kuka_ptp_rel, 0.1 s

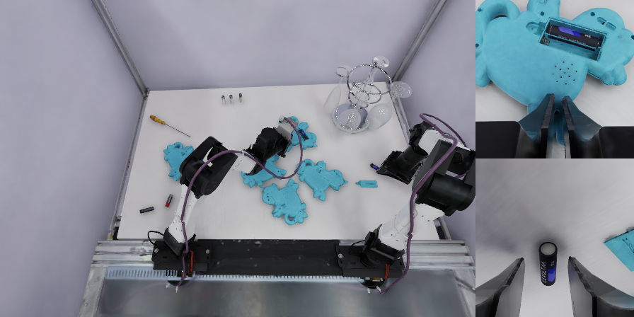R joints -27 105 66 -50 -1 104, 311 -415 23, 0 1 -100, -76 65 0, 36. L joints -41 125 65 41 2 1, 424 -72 44, 68 -65 -33, -69 -73 0, 7. Camera -152 50 934, 48 8 -87, 4 -100 -6

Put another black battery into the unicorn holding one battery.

R: PTP_REL {A1 -0.06, A2 0.01, A3 0.00, A4 -0.04, A5 0.00, A6 -0.06}
R: GRIP(36.4)
L: PTP_REL {A1 -0.01, A2 -0.33, A3 0.03, A4 0.25, A5 -0.02, A6 -0.01}
L: GRIP(7.5)
